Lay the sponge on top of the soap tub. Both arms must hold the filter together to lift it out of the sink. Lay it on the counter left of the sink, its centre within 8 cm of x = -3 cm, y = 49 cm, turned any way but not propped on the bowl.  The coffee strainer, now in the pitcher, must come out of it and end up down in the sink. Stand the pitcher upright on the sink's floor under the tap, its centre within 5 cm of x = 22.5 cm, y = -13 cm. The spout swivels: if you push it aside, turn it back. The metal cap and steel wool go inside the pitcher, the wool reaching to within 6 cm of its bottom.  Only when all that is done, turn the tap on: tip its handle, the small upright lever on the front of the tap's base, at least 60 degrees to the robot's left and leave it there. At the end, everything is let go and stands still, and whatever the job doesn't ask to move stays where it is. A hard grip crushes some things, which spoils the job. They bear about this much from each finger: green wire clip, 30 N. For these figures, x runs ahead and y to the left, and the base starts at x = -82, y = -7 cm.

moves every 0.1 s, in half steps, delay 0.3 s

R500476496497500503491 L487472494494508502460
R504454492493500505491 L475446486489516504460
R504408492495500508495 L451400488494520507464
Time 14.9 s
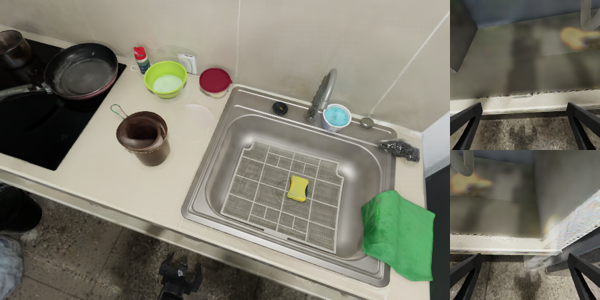C562 R587759230535554576593486467099e554736117 L465758276521552583593515467099e416735168

R510380488493502511500 L437386485494522507484
R519356493496502506500 L440382482493524509500
R519354493496502506500 L442384481493526509500
R516362492494498507500 L446382486493526509500
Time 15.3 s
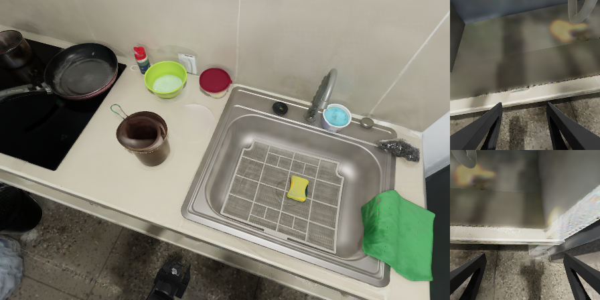C562 R585753226530565570594492468089e554736118 L461749272530561573588512454050e409733170

R520366490494496507500 L442378492493524511500
R524366491492494507500 L446374492495524508500
R524366491492492507500 L445382489495524508500
R528368494491488505500e789282480 L445388489493526509500e397388551
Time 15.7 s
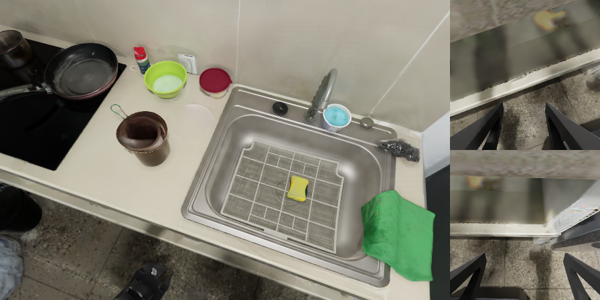C562 R585727223520575563595499470089e566730126 L450728266541572555575507434049e390722177

R542380476475480490500e772238474 L443388489491524510500e392368548
R537376478475478496500e687248493 L436394487492526518500
R538370488483478495500 L451396484490526512500
R523386494484476504500 L451404484486524509500e429354522
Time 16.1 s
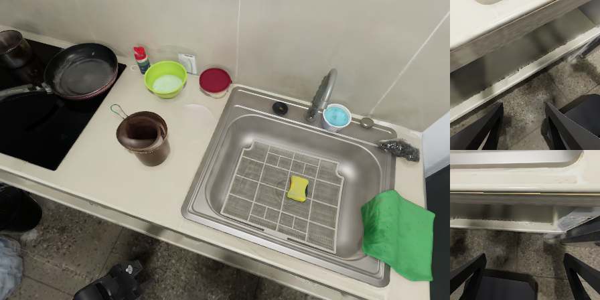C562 R585707223505581559597511477089e592711130 L441709262549577541563502422049e377708186

R530394495481478507500e545334494 L437406491488522513500e423322511
R553382493482484504500e535324485 L425406494487518518500
R556382494484486504500 L435408492485518512500
R542432499490496502500 L458448503492508507500e482394496
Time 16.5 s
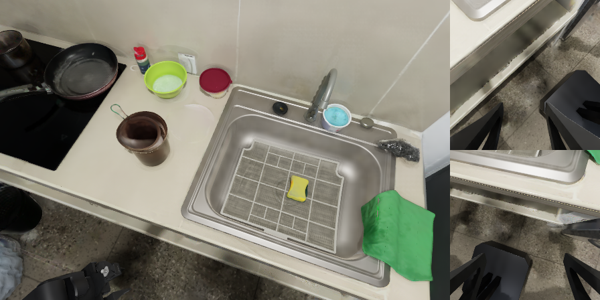C562 R586681220486589544599515500089e617668130 L432686255551584520542497409049e360677192

R535480502497506499500 L469486514499496509500e492452495
R518512498 L494512507
R513506495 L501510504
R514502497 L501508504
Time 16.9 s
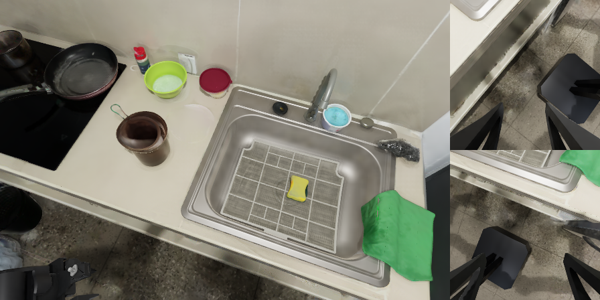C562 R591665220481591537598518507089e620646129 L424672254548587512535494406049e354654191

R514502497 L501508504
R512502498 L501506504
R506502498 L501504502
hold
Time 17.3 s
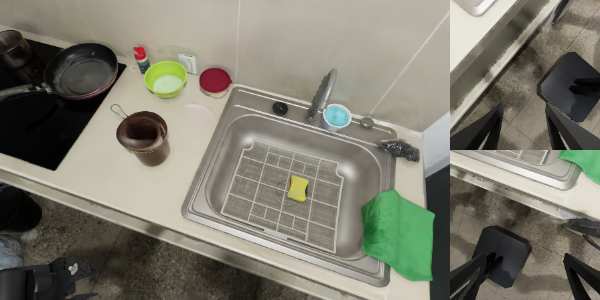C562 R591666219481591536598518506090e620646129 L424673254548587512535493406049e354653191

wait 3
B504502501
B509504502
B513506503
B517508503
B518509503
B519509503
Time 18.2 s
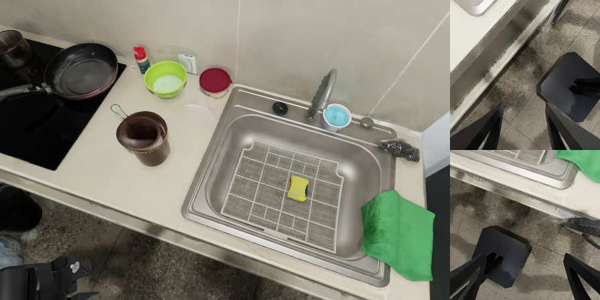C562 R592666220481591536598518505090e620646129 L424674255548587511535493406049e354654193

B519509503
B519509503
B519509503
B519509503
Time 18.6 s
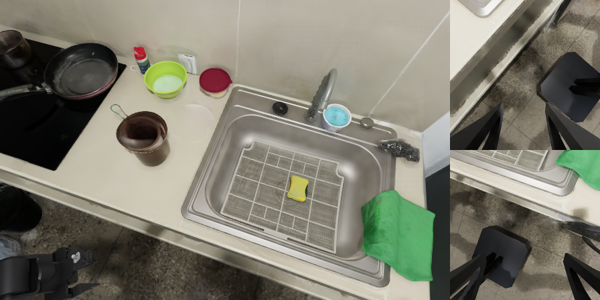C562 R592666225481591536598518506090e620646135 L423674260548587511535493407049e353654197

B519509503
B519509503
B519509503
B519510504
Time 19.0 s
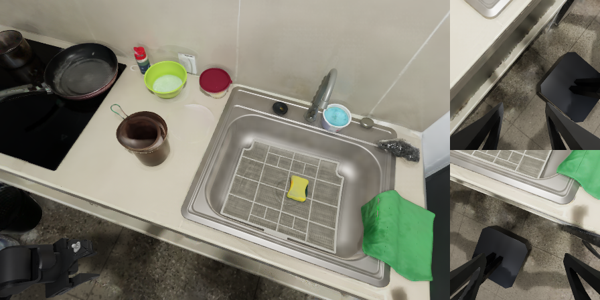C562 R591666231481591536598518506090e619646141 L422674265548587512536493407049e352654201

B519510504
B519510503
B519509503
B519509503
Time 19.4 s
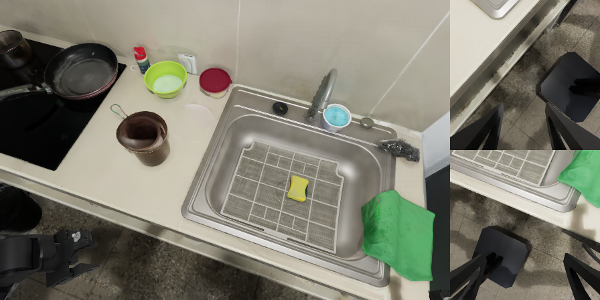C562 R590666236481591536598518507090e619646146 L421674269548587512536493407049e352654205

B519509503
B519509504
B519509504
B519509504
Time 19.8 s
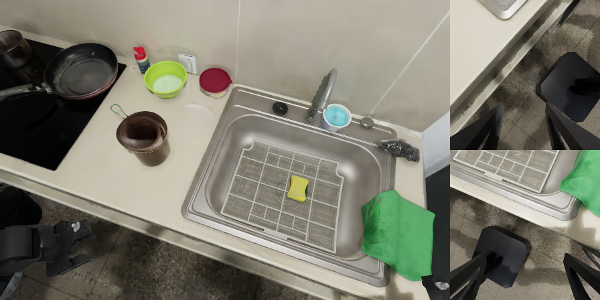C562 R589666243480591536598518507090e618646153 L419674275547587512537493407049e351654210

B518509503
B518509503
B518509503
B519509503
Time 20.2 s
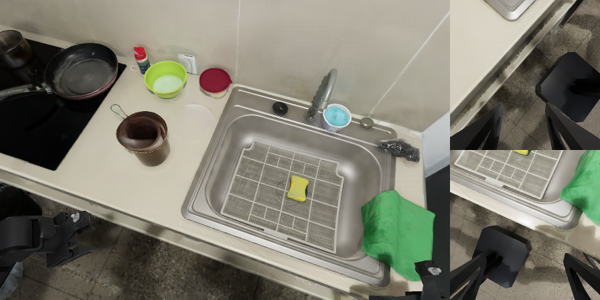C562 R587666249480591536598518508090e618646159 L418674279547587513537493408049e350654214

B519509504
B519510504
B519510503
B519510503
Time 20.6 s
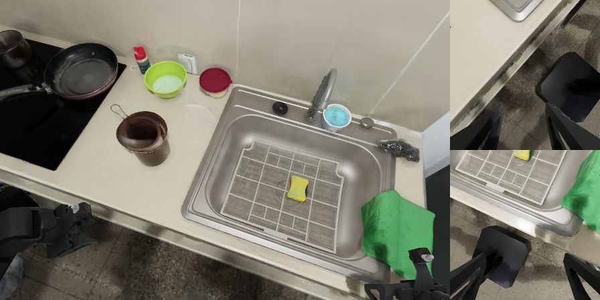C562 R586666254480591536598518509090e617646164 L417674284547587513538493408049e349654219

B519509503
B519509504
B519509504
B519509504
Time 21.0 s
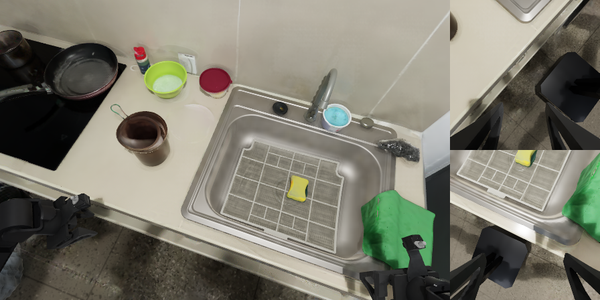C562 R585666260480591535598518509090e616646170 L415674289547587513538493408049e348654223

B519509503
B519509503
B519509503
B519509503
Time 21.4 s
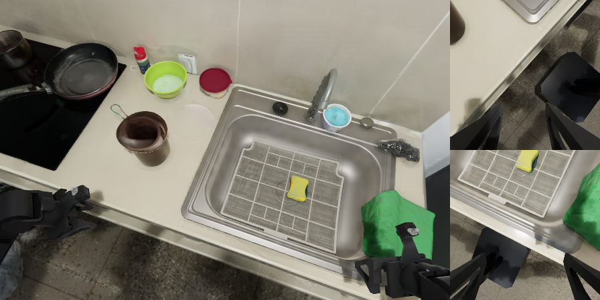C562 R584666265480591535598518510090e616646176 L414674293547587514539493408049e347654227

B519509503
B519509504
B519509504
B519509503
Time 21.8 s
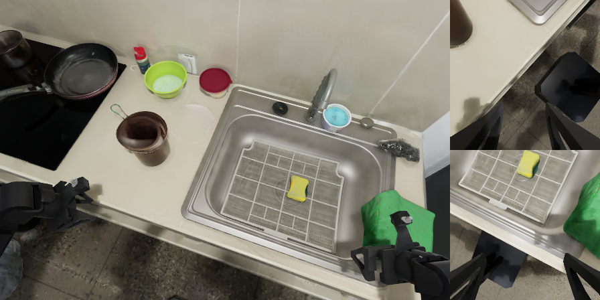C562 R583666272479591535598518511090e615646182 L412674298547587514540493408049e346654231

B519509503
B519509503
B519509504
B519510504
